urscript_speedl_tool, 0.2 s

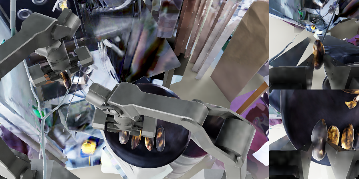R -31 765 250, -2 100 2, 99 3 -16, 25. L -222 690 402, -6 100 3, 88 4 48, 17. Camera 810, 0 89 46, 100 0 0

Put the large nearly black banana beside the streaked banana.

speedl(in_tool([0.011, 0.171, -0.132, 0.03, 0.02, -0.07]), a=5) # right
rq_move(181) # right
speedl(in_tool([0.000, 0.000, 0.000, 0.00, 0.00, 0.00]), a=5) # left
rq_move(206) # left
